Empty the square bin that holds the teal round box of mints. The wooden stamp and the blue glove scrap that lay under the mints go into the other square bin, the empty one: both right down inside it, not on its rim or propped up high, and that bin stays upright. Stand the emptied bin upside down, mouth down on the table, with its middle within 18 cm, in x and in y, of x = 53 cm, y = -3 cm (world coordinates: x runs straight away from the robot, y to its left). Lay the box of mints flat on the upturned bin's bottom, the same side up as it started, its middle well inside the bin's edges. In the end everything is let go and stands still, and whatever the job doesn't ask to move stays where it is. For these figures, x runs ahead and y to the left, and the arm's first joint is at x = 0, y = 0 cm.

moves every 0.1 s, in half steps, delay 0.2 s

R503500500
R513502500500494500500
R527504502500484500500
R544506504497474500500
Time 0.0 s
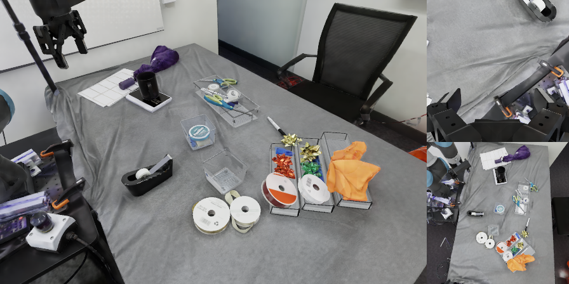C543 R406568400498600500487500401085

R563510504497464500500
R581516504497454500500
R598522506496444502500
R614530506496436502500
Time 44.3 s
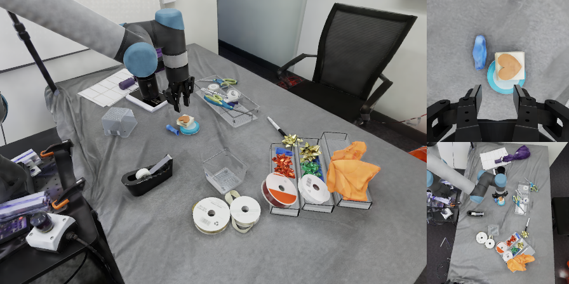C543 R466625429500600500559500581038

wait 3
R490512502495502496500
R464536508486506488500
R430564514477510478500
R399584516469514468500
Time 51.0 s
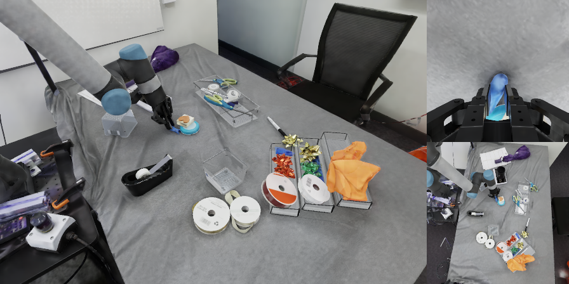C543 R452648432527596494523499597016

R496496499499500502485
R497496500499500502486
R497496500500500500488
R497498500498500499488
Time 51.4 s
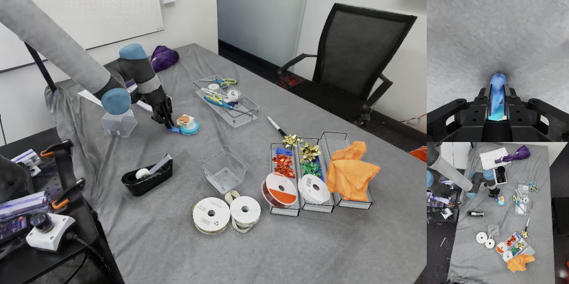C543 R451648431526596494523500597012

R497498500498500499488
R497498500
R497498500
R497498500
hold
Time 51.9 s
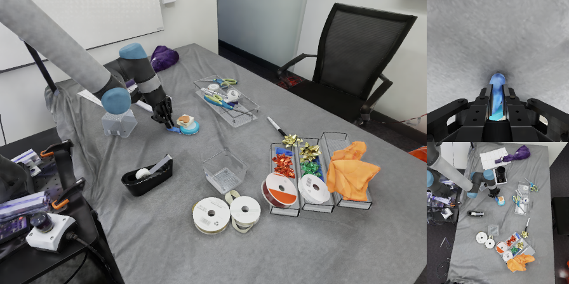C543 R452647432527596494523500597011

R497486500
R497476500
R497464500
R498458499502500501495
R500452500
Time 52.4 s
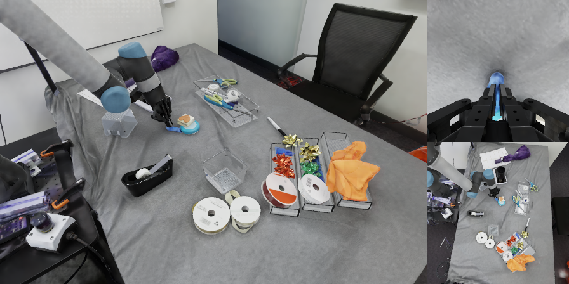C543 R451646432527596493523500597003

R500458500
R500500500
R500500500
R500506500
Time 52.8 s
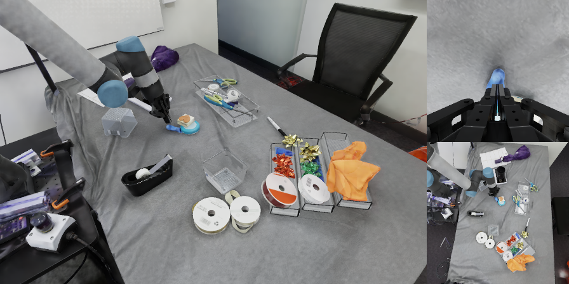C543 R450642431526596494523500597001

R500504500
hold
hold
hold
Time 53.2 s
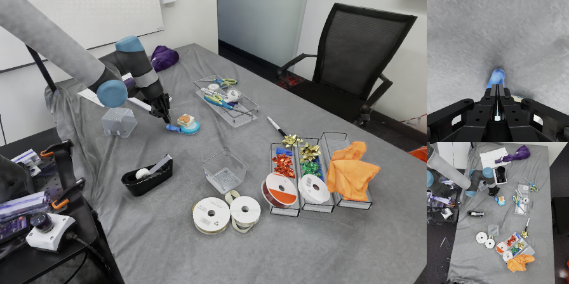C543 R450642431527596494523500597001

R503502500500500500540
R503502500499500502540
R501502498499500502540
R501500498500500500540
R503498500500500500529
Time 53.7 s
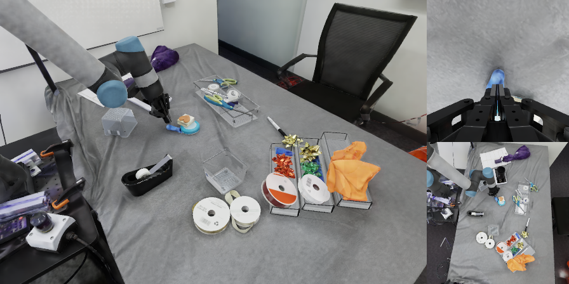C543 R450642432526596494523500597008

R503498500500500500515
hold
hold
hold
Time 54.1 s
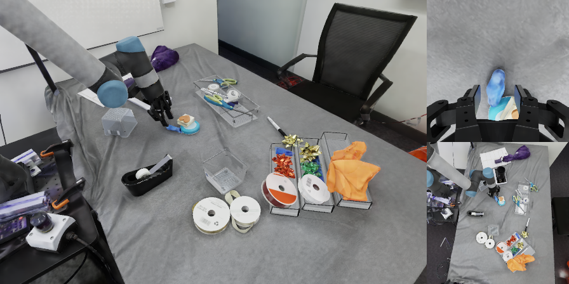C543 R450642431526596494523500597043

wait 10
R498506499503506508494
R498512499504512517494
R500512497504512517494
R500514497506514521490
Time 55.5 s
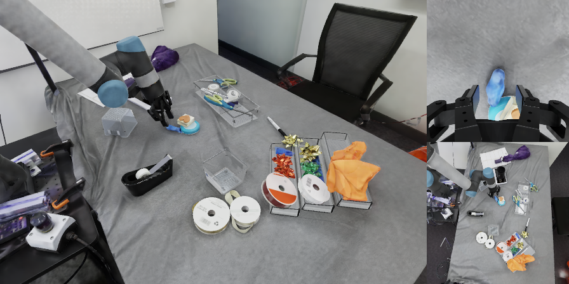C543 R451642431525597494523500597044

R500516497506516524500
R500516497507516522500
R500518497506514521500
R501518498504510517500
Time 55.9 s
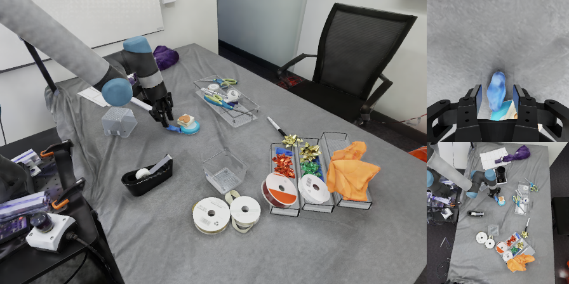C543 R450644431517598495529500596036

R501518498504508514500
R501516498502506510500
R501516498503506508500
R501514498502504507500
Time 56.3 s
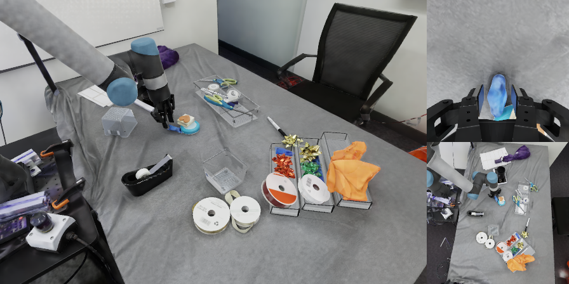C543 R451645431509599496533500594034

R501514498
R501512498
R501512498
R500512497
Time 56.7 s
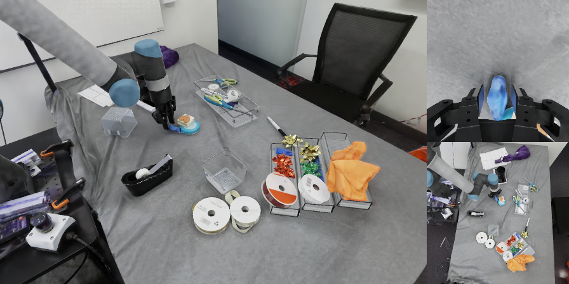C543 R451647431507600497535500594034

R500512497
R501512498
R501512498
R501512498
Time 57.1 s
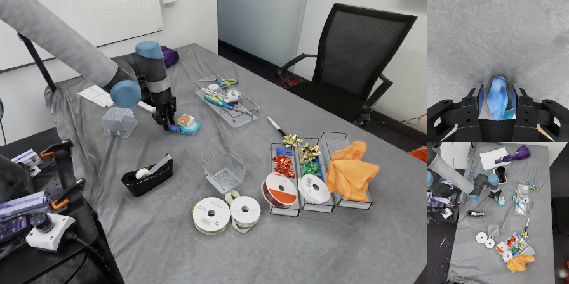C543 R451647431506600497535500594034

R501512498
R501512498
R501512498
R501510498
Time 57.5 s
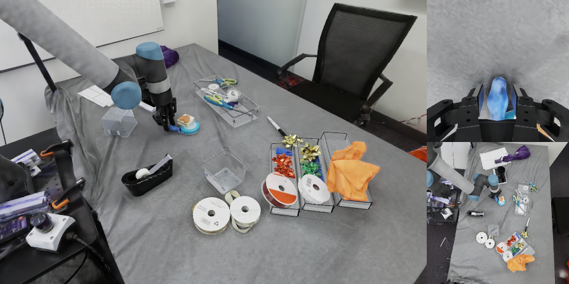C543 R451649431506600497535500594034

R500508500
R500506500
R500504500
hold
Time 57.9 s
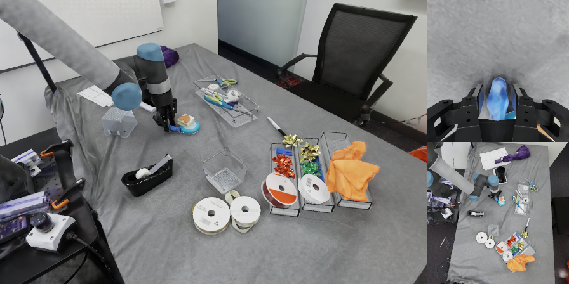C543 R451649431506600497535500594034

hold
hold
hold
hold
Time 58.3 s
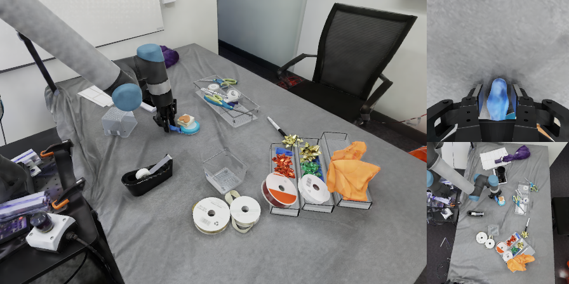C543 R451650431506600497535500594034

hold
R500500500500500500466
R500500500500500500466
R500500500500500500466
hold
R500500500500500500480
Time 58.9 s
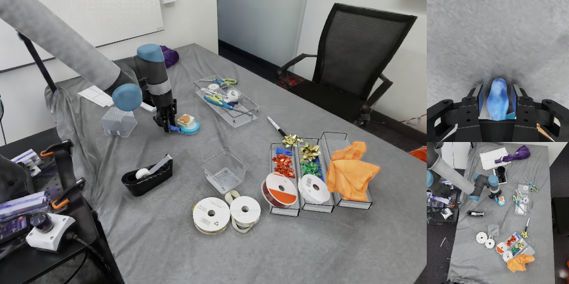C543 R451650431506600497535500594027

R500500500500500500482
R500500500500500500482
R500500500500500500482
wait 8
R498488499
R498476499
R497464500
R497454500
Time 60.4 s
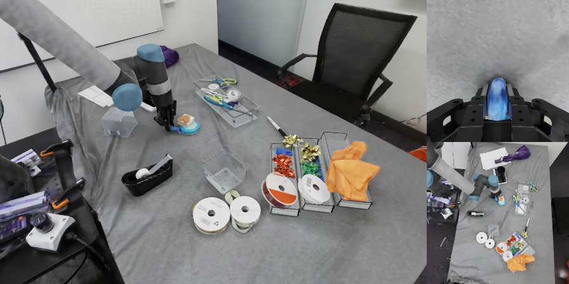C543 R451650431506600497535501594018

R499450502
R500448500
R502446501
R502446501
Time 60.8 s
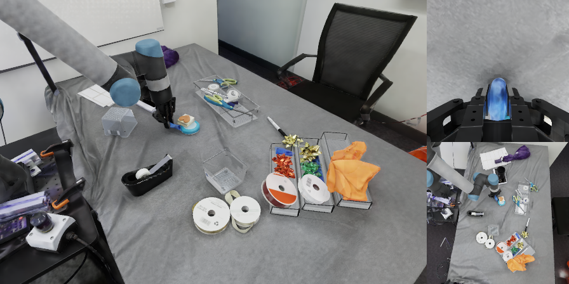C543 R451645431505600497535501594018

R502444501
R503444500
R503452500
R503464500
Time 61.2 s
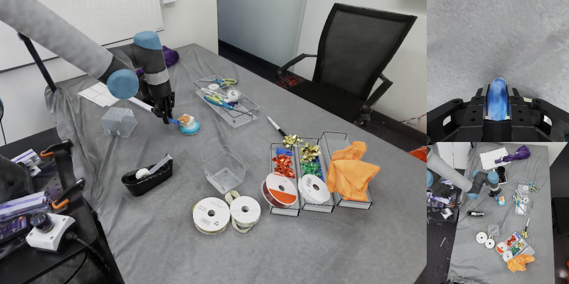C543 R451640431505600497535501594018

R502476501
R500484500
R500490500
R500492500
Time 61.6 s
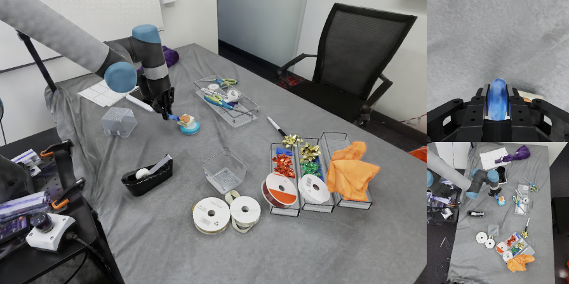C543 R451635431505600497535501594018

R500494500
R500496500
hold
hold
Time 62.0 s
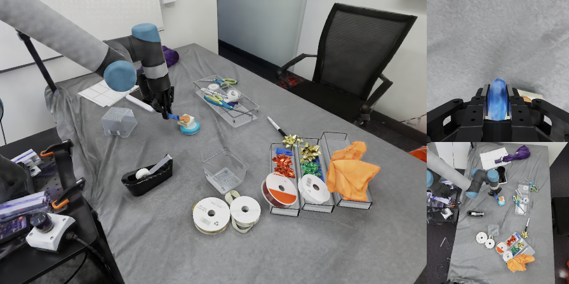C543 R451635431506600497535501594018

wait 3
R518498489501504498490
R563488454507516498490
R626474400515532497490
R690458332525550495490
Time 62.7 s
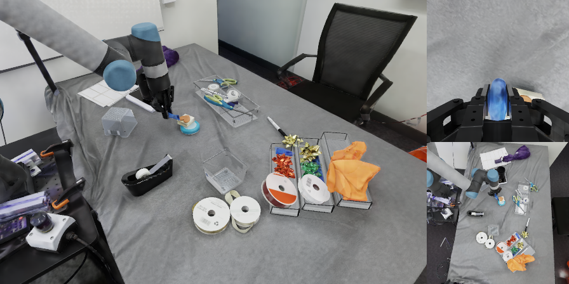C543 R452634430506600498536500593018

R668464349522544496490
R695454293526554494490
R643466338519540493490
R660456287523548491490
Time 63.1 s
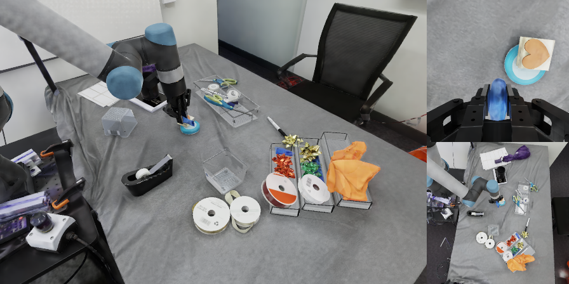C543 R469630416508600504550492586018

R617468334517536493490
R627458292519542490490
R618456277519542490490
R592466320515534492490
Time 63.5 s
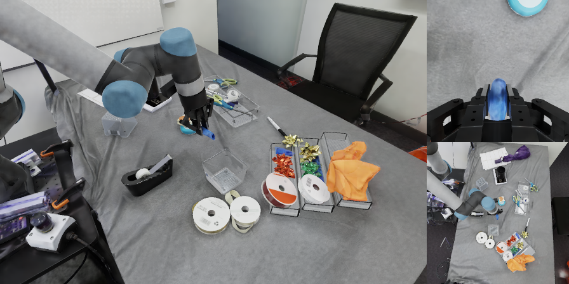C543 R488625394513599511564483575018

R571472347512528492490
R544484400507518495490
R525494440504510498490
R512500468503506500490
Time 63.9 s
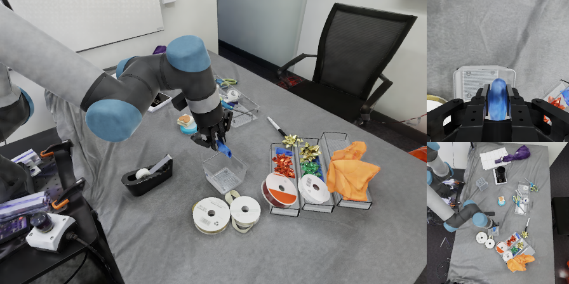C543 R499620371519597516574476563018

R506502484
R504504493
R503504497
R501506498
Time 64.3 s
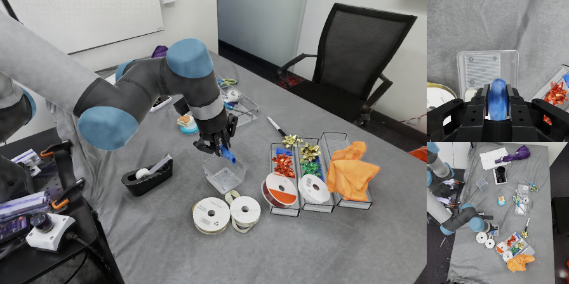C543 R502618366520597516576474560018

R500504500
hold
hold
hold
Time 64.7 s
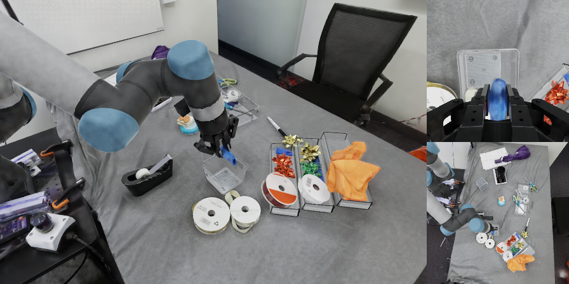C543 R502619365520597516576474560018

hold
R499510504
R498522509
R495534512
R493542515
R491546516
R493548518
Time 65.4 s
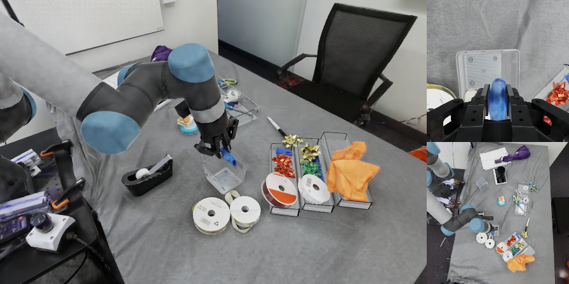C543 R502621366520597516576474560018

R493550518
R493544515
R495544515
R500544513
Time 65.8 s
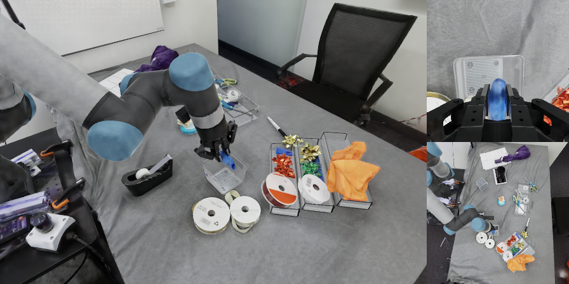C543 R501626368520597517576474560018

R502546513
R504548511
R504550511
R504550511
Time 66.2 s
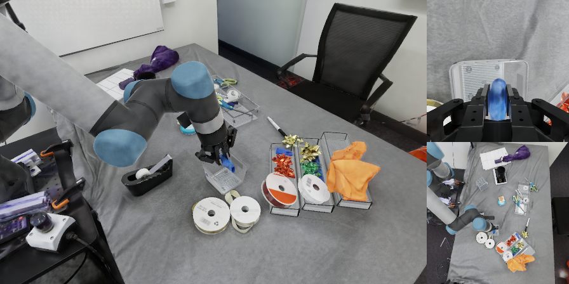C543 R502631369520597517576474560018

R506552511
R505544510
R503536508
R503528508
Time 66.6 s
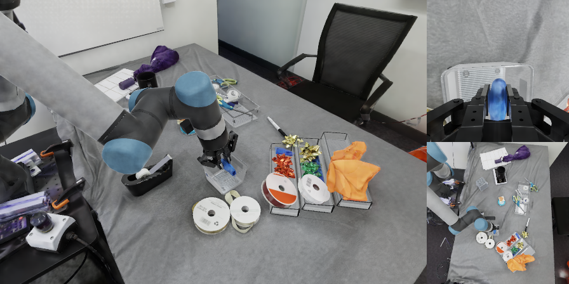C543 R502637370520597517576474560018

R503518505498500499514
R502512504498500499513
R500506503498500499513
R500504503498500499513
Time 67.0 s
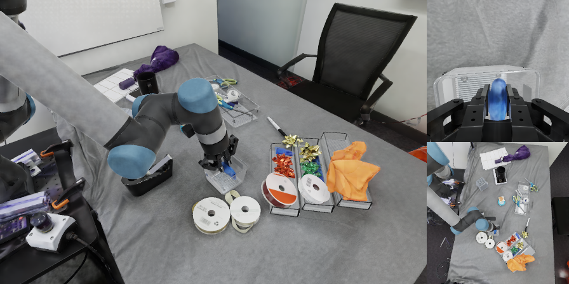C543 R503641371520597517576474560018

R499502502500500500507
hold
hold
hold
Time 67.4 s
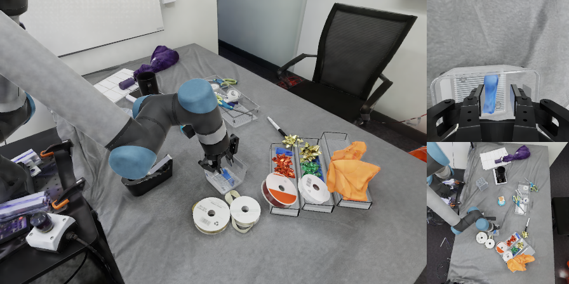C543 R503641371520597516576474560031

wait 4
R498488499
R495476496
R494464495
R494454492
R492450491
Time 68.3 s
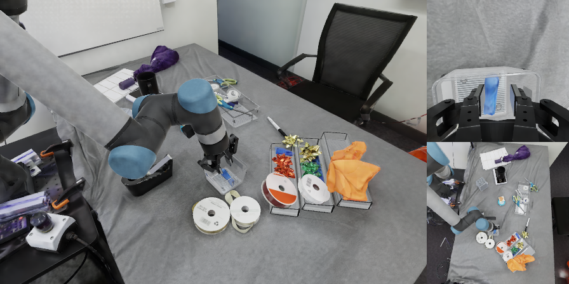C543 R502641371520597516576474560031

R494448489
R494452489
R495450490498500499537
R498448493498500499537
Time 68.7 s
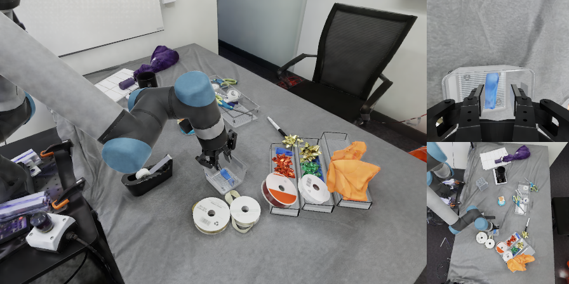C543 R501636371519597517576474560031

R498446493498500499537
R500444494498500499537
R502442494500500497523
R504440493500500497509
